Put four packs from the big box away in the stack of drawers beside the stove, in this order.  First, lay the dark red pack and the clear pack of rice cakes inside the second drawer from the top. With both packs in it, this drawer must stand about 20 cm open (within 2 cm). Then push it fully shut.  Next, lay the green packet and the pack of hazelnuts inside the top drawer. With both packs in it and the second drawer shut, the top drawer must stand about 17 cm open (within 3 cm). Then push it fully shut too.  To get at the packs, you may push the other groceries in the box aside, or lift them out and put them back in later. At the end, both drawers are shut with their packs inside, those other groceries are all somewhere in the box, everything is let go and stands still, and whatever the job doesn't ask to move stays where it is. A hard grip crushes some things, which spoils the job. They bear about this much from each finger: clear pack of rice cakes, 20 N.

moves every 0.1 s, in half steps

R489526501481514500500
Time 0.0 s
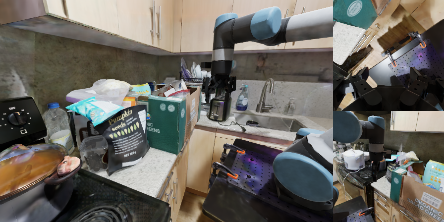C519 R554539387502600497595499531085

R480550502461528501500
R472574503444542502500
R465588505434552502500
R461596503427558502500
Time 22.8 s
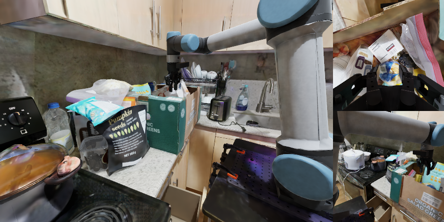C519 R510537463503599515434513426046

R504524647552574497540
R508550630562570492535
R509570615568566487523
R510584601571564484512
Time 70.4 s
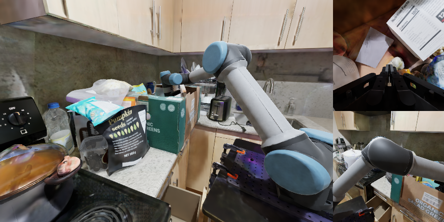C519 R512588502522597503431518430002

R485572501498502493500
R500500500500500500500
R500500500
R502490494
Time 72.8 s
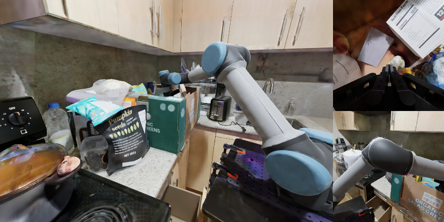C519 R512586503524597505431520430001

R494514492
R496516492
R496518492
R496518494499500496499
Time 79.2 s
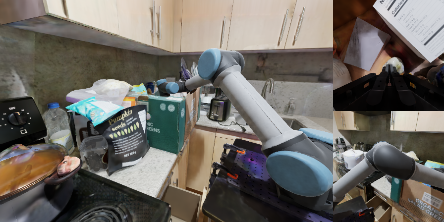C519 R511601502528596506432524431001

hold
hold
R500496500
R500496500
R500496500
R500496500
R500496500
R500496500
R500496500
R499496502
R499496502
R499496502
R499496502
R499496502
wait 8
R503502499
hold
hold
hold
hold
hold
hold
hold
R504512501
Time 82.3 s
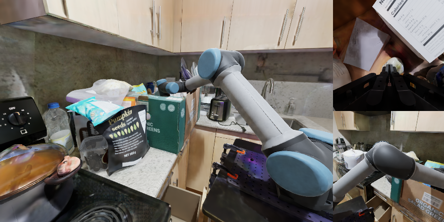C519 R511601502527596506432524431001

R504512501
R503512503
R504512501
R502512501
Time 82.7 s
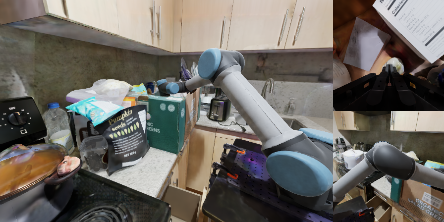C519 R511602502527596507432524431001

R502514501
R502512501
R502514501
R503514499
R503516499
R500500500
hold
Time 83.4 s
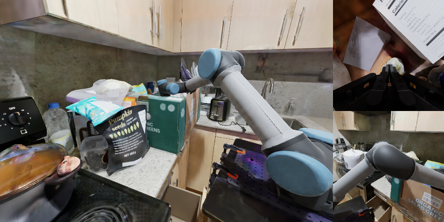C519 R511602502527596507432524431001

hold
hold
hold
hold
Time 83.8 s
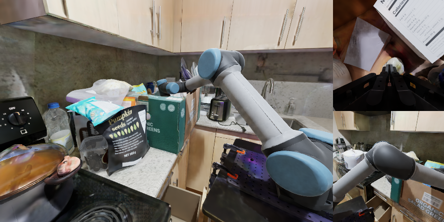C519 R511601502527596506432524431001

R500504500
R500506500
R500506500
R500504500
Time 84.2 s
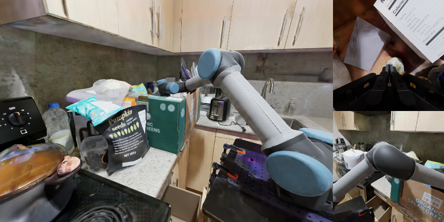C519 R511601503527596506432524431001

hold
hold
hold
R500502500
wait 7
R504512499
R504514499
R504512499
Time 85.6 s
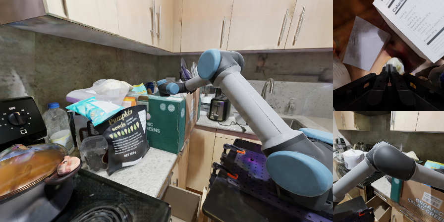C519 R511602503527596507432524431001

R504510499
R504508499
R503506497
R500500500500500500499
hold
R500498500
R501496498
R501494498
R501494498
R499492497
R499490497
R499488497
R499486497
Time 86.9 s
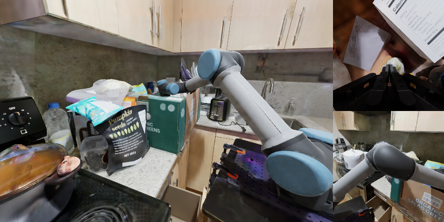C519 R511602503527596507432524431001

R498484499
R498484499
R497486501
R497486501
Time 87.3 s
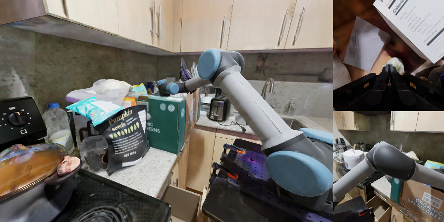C519 R511602503528596506432524431001

R497486501
R497486501
R497486501
R497488501
R497490501
R497494501
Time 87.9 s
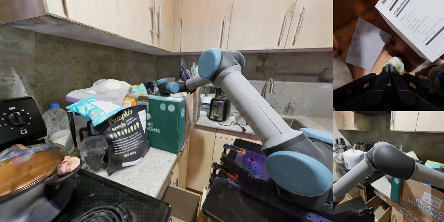C519 R511600503527596507432524431001

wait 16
R500504500
R500504500
R500504500
hold
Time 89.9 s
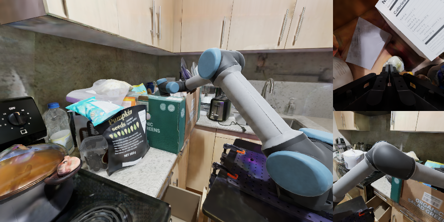C519 R511600503527596507432524431001

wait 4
R504510501
R504512501
R504510499
R504510499
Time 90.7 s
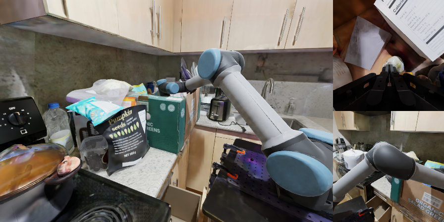C519 R511601503527596507432524431001

R504508499
R504508499
R500500500
R500500500
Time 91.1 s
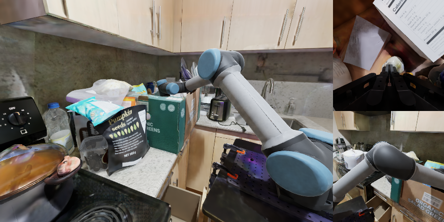C519 R511602503527596507432524431001

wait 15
R504512501
R504514501
R504514501
R504512499
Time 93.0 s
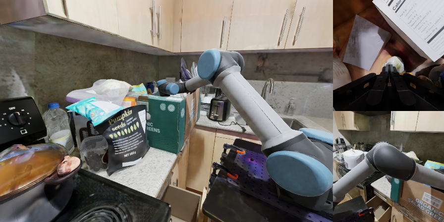C519 R511602503527596507432524431001

R504510499
R504508499
R500500500
hold
R500498500
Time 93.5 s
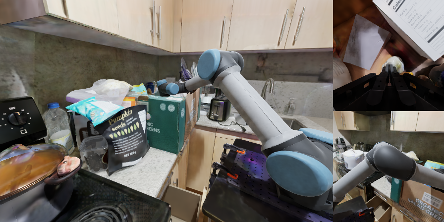C519 R510602503527596507432524431001

hold
hold
hold
hold
hold
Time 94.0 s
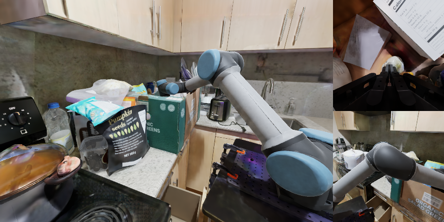C519 R510602503527596507432524431001

R501496498502500501514
R500492500502500501507
R501492496496498499529
R505492493491496497529
